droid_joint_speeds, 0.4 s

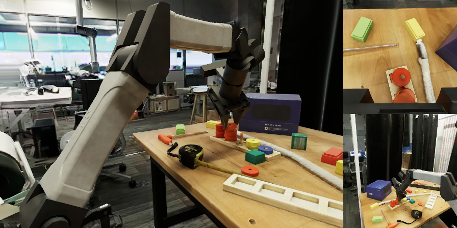R joints 7 128 125 -61 -30 -62, 509 112 67, 33 54 -77, 94 -30 19, 32. Camera 14 -326 234, 54 82 -20, 83 -55 -2

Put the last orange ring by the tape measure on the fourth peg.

[0.00, 0.01, 0.01, -0.02, 0.00, 0.00, 0.76]
